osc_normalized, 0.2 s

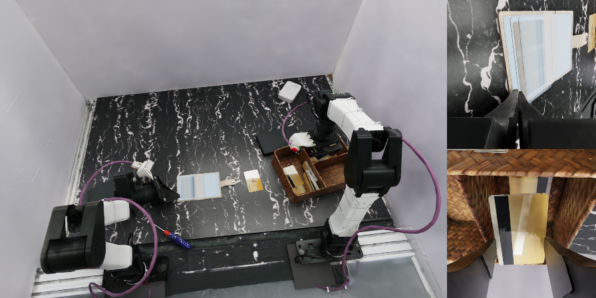R 328 -377 90, -5 -7 -100, 97 22 -6, 54. L 241 180 17, 49 -68 -54, -9 -66 75, 0. Camera -143 26 891, 54 -4 -84, -10 -99 -2

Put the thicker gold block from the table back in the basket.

[-0.005, -0.001, -0.052, 0.006, 0.002, 0.000, -0.13, 0.000, -0.002, 0.001, 0.000, 0.000, -0.008, 1.00]
